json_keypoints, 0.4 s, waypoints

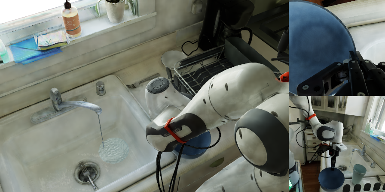R 295 -120 87, -8 -14 -99, 49 86 -16, 5. Camera -56 425 1071, 44 -51 -74, -76 -65 0
{"arm": {"points": [304.3, -102.2, 205.0, 288.8, -130.1, 88.7, 300.8, -109.0, 84.6]}}

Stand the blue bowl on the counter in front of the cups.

{"arm": {"points": [296.5, -107.3, 186.5, 283.2, -133.5, 69.7, 293.0, -116.2, 66.5]}}
